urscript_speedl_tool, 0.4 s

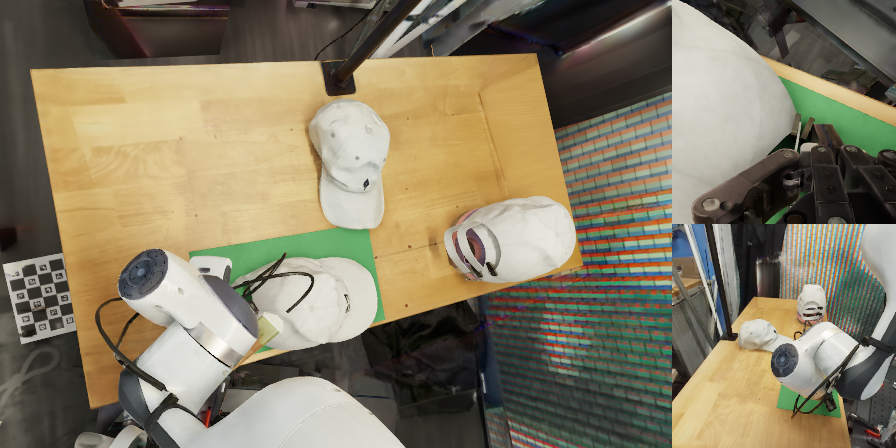R 158 863 -103, 49 80 -34, -76 20 -62, 0. Camera 886, 37 92 13, 93 -38 0

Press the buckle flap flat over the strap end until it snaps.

speedl(in_tool([0.010, -0.008, 0.009, 0.02, -0.01, -0.05]), a=5)
rq_move(255)
